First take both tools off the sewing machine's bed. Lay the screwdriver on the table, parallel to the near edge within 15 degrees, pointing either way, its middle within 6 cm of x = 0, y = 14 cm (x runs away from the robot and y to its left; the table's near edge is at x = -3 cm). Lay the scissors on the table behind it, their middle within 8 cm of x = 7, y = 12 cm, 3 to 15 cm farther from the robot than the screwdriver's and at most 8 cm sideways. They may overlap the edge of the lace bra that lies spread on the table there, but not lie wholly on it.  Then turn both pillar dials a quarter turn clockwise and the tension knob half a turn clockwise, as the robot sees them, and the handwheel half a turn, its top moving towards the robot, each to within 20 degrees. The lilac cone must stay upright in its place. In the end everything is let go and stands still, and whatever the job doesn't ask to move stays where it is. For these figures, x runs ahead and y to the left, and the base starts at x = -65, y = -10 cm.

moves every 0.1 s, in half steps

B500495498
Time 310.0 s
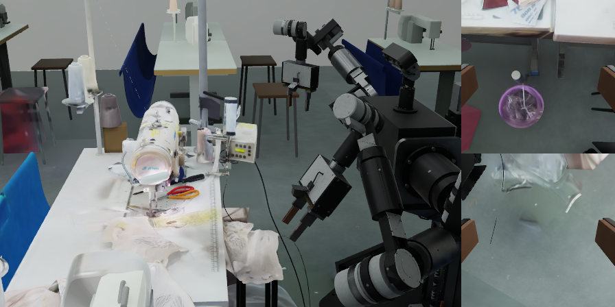C521 R566660783499600501427498569075e592612857 L535660537444583493489501599075e578648477 E500539

B500490498
B500485499
B500482499
B500480499
B501480499
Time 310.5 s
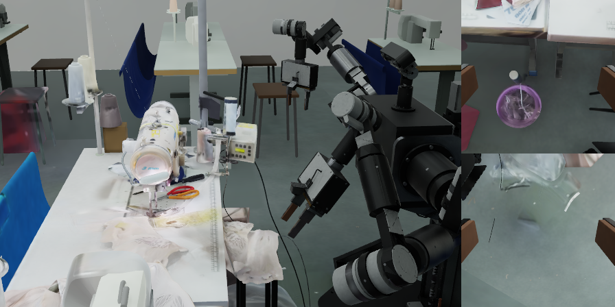C521 R566660787499600501427498569075e591612861 L534660541444583493489501599075e577648481 E500539

B501480499
B501480499
B501480499
B501480499
B501480498
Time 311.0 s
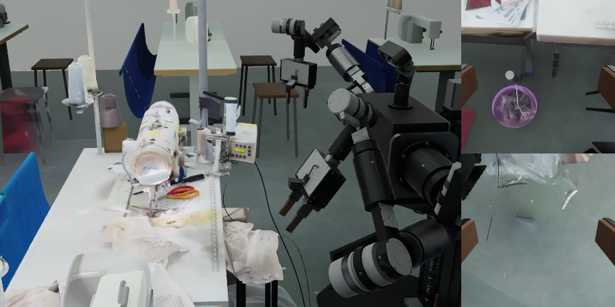C521 R566660793499600501427498569075e591612867 L533660548444583493489501599075e576648487 E500539

B501480498
B501480499
B501480499
B501480498
B501480498
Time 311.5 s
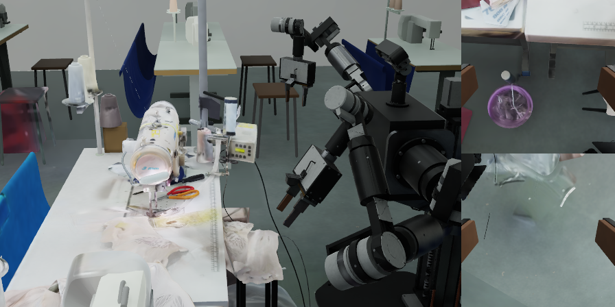C521 R565660800499600501428498569075e591612873 L532660554444583493490501599075e575648493 E500539

B501480499
B501480499
B501480499
B501480498
B501480498
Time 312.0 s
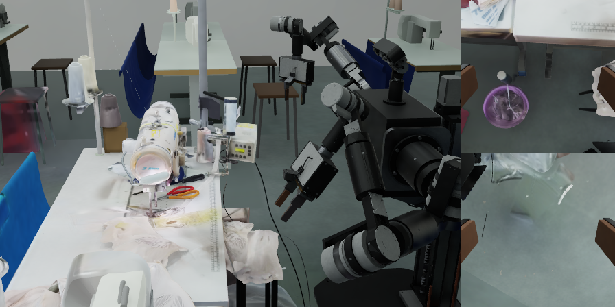C521 R565660806499600501428498569075e591612880 L532660561444583493490501599075e574648500 E500539

B501480498
B501480499
B501481499
B501481499
B501481499
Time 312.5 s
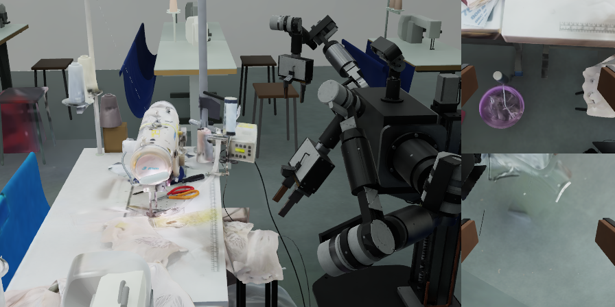C521 R565660812499600501428498569075e591612886 L531660567444583493490501600075e573648506 E500539

B501480498
B501480498
B501480499
B501480499
B501480499
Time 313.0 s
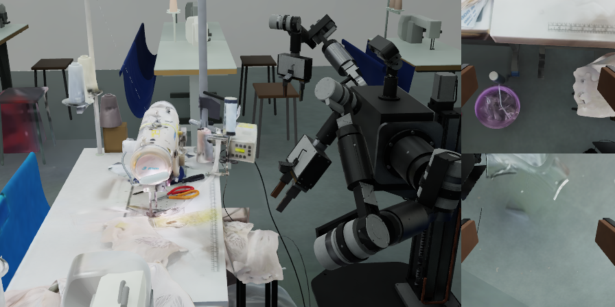C521 R565660818499600501428498569075e591612892 L530660573444583494490501600075e572648512 E500539

B501480499
B501480498
B501480498
B501480498
B501480499
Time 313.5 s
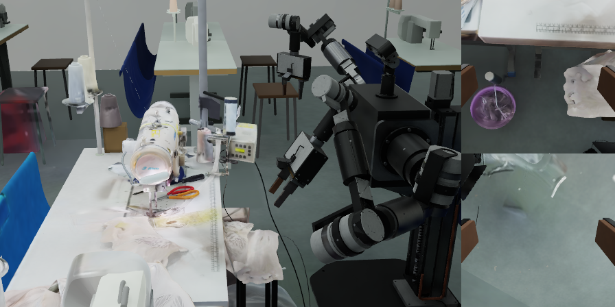C521 R564660825499600501428498570075e591612898 L529660579444583494491501600075e571648518 E500539

B501480499
B501480499
B501480499
B501480498
B501480499
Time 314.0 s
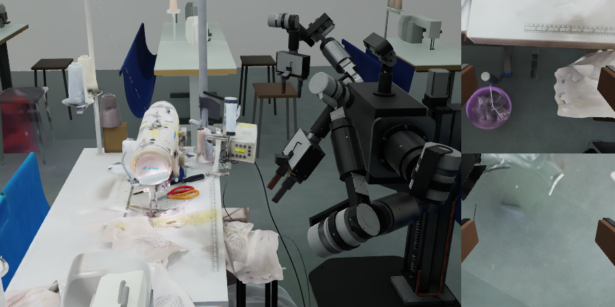C521 R564660831499600501428498570075e591612904 L528660586444583494491501600075e570648524 E500539

B501480498
B501480499
B501480499
B501480499
B501480498
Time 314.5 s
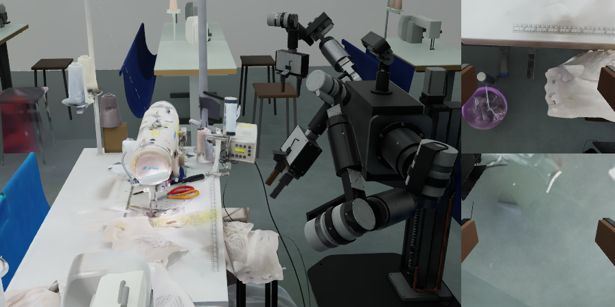C521 R564660837499600501429498570075e590612910 L527660592444583494491501600075e569648531 E500539

B501480498
B501480498
B501480499
B501480499
B501480499
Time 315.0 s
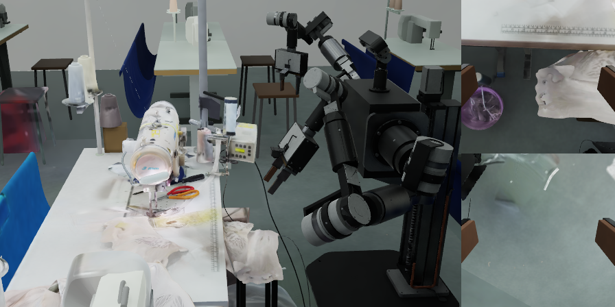C521 R563660843499600501429498570075e590612917 L526660599444583494491501600075e568648537 E500539

B501480499
B501480498
B501480498
B501480498
B501480499
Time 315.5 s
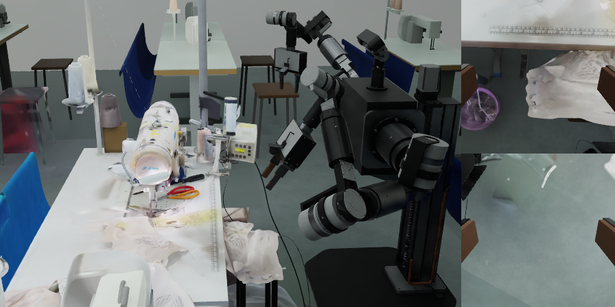C521 R563660850499600501429498570075e590612923 L525660605444583494492501600075e567648543 E500539

B501480499
B501480499
B501480499
B500480498
B500480498
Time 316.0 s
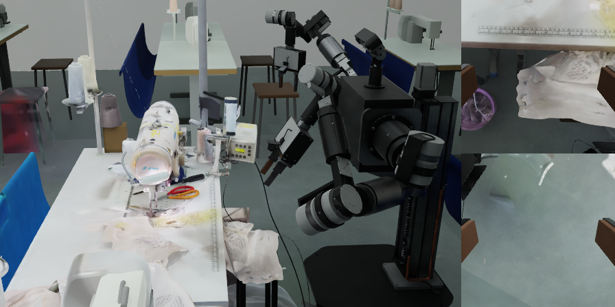C521 R563660856499600501429498570075e590612929 L525660611444583494492501600075e566648550 E500539

B500480499
B500480499
B500481499
B500481498
B500481498
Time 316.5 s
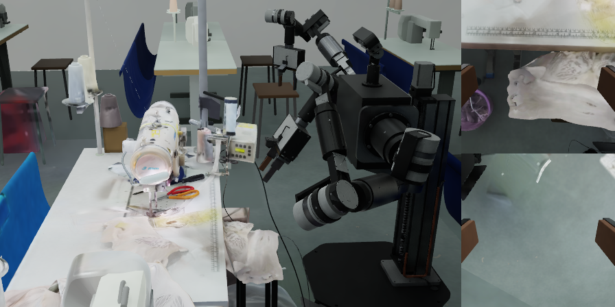C521 R563660862499600501429498571075e590612935 L524660618444583495492501600075e565648556 E500539

B500480498
B500480499
B500480499
B500480499
B500480499
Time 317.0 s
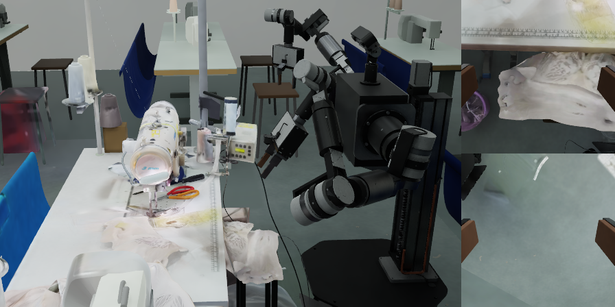C521 R562660868499600502429498571075e590612941 L523660624444583495492501600075e564648562 E500539

B500480499
B500480498
B499485499
B499490499
B499494499
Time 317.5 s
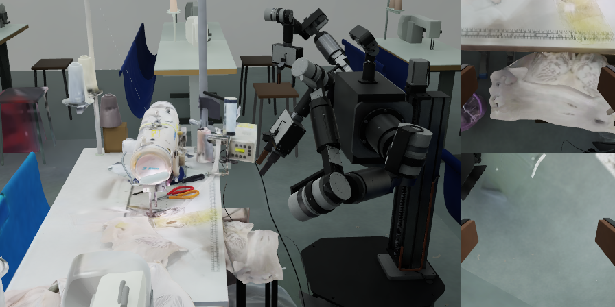C521 R562660874499600502430498571075e590612946 L522660629444583495493501600075e563648567 E501539

hold
hold
hold
hold
E580481
E580481
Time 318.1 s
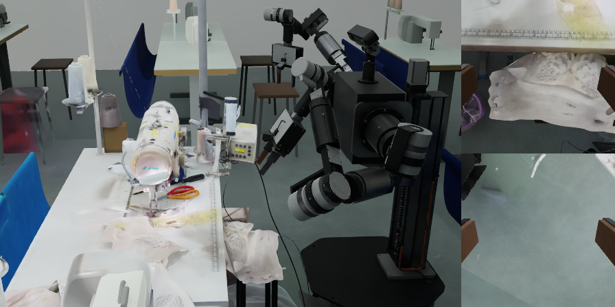C521 R562660874499600502430498571075e590612947 L522660630444583495493501600075e563648568 E510537

E534493
hold
hold
hold
L497500508504492499500
L495502513511486500500
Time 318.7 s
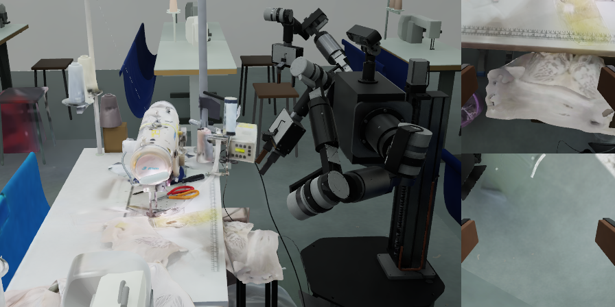C521 R562660874499600502430498571075e590612947 L522660631444583495488498599075e562648569 E516536

L490502528521472501500
L484504539529458502500
L480504550537450502500
L479504560544442501500
L478506562544440501500
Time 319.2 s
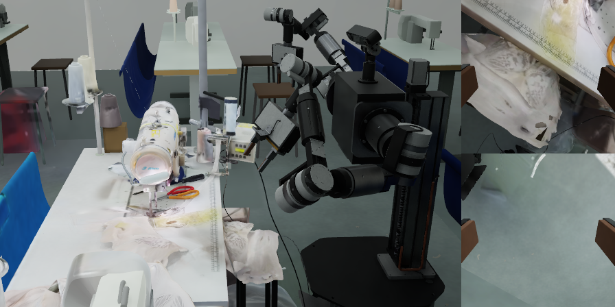C521 R562660874499600502430498571075e590612947 L517661644445584498445466576075e553647578 E516536

L478506564544440502500
L478506562544440501500
L476506562546438501500e459514558
L476506562544438501500e460516560
L478506562544440501500
